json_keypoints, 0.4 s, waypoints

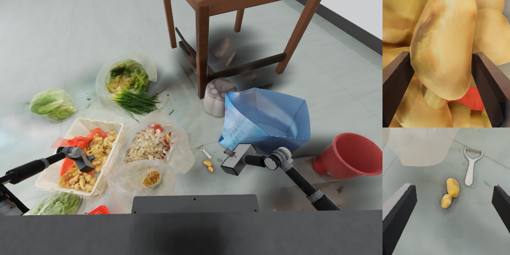R 469 -147 286, 42 45 -79, 74 -67 1, 50. L 523 666 61, 13 5 -99, -78 -61 -13, 36. Base. Camera 145 -2 1093, 53 2 -85, -1 -100 -3
{"right": {"points": [418.9, -200.7, 380.8, 443.0, -123.4, 285.6, 494.7, -170.3, 286.2]}, "left": {"points": [507.5, 660.3, 179.4, 501.3, 648.8, 56.9, 545.1, 683.1, 64.3]}, "base": [0.0, 0.0, 0.000]}

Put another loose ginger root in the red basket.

{"right": {"points": [419.0, -201.0, 380.8, 443.2, -123.6, 285.7, 494.8, -170.4, 286.3]}, "left": {"points": [494.9, 652.5, 250.5, 491.9, 643.7, 128.5, 529.4, 672.6, 134.8]}}
